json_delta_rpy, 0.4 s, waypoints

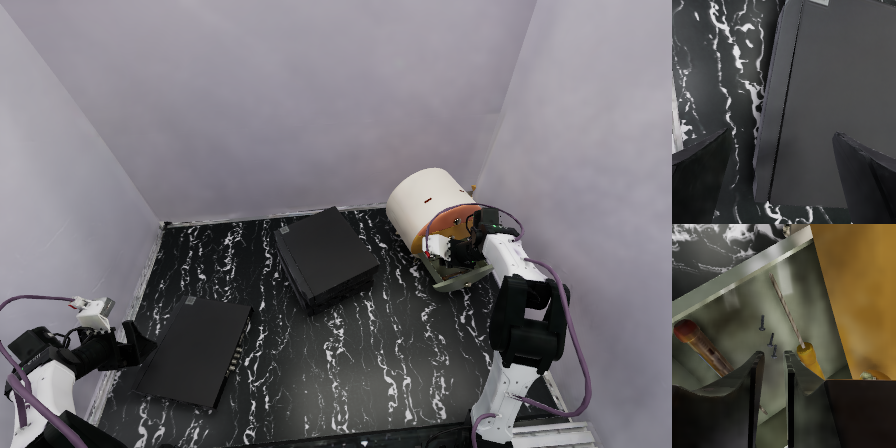R 460 -387 80, 41 35 -84, 91 -14 39, 15. L 267 454 116, 73 -21 -65, -9 -97 23, 84. Camera -48 -33 873, 65 -2 -76, -7 -100 -3

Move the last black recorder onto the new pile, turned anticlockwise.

{"right": {"position": {"x": -1.6, "y": -6.1, "z": 23.3}, "rotation": {"roll": -0.9, "pitch": -1.2, "yaw": 0.0}}, "left": {"position": {"x": -2.4, "y": -9.7, "z": -7.3}, "rotation": {"roll": -3.5, "pitch": 1.0, "yaw": -0.9}, "grip": 0.95}}
